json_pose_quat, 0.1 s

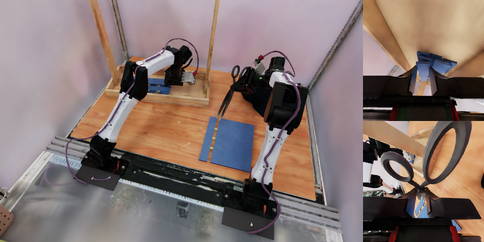R 476 -163 148, 34 84 -42, 38 -53 -76, 25. L 527 196 58, 33 19 -93, -93 -13 -35, 36. Camera -325 -133 810, 61 18 -77, 28 -96 0
{"right": {"position": [0.476, -0.163, 0.148], "rotation": [0.479, -0.837, -0.082, -0.251], "gripper": 0.025}, "left": {"position": [0.527, 0.196, 0.058], "rotation": [0.181, -0.750, 0.633, -0.064], "gripper": 0.036}}

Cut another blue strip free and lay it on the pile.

{"right": {"rotation": [0.479, -0.838, -0.082, -0.250], "gripper": 0.000}, "left": {"position": [0.526, 0.196, 0.058], "rotation": [0.182, -0.750, 0.633, -0.063], "gripper": 0.051}}
